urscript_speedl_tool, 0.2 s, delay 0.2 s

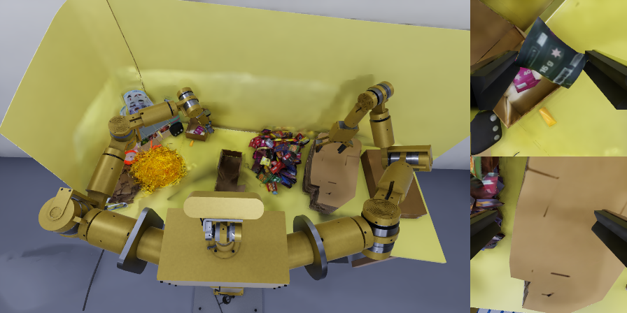R 445 1033 605, -3 100 5, 100 3 -2, 91. L -132 1111 796, 14 95 26, 61 13 -78, 67. Camera 1198, 1 87 49, 100 -1 0

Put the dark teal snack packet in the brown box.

speedl(in_tool([0.000, 0.000, 0.000, 0.00, 0.00, 0.00]), a=5) # right
rq_move(0) # right
speedl(in_tool([-0.006, -0.013, 0.006, -0.02, 0.00, -0.02]), a=5) # left
rq_move(82) # left
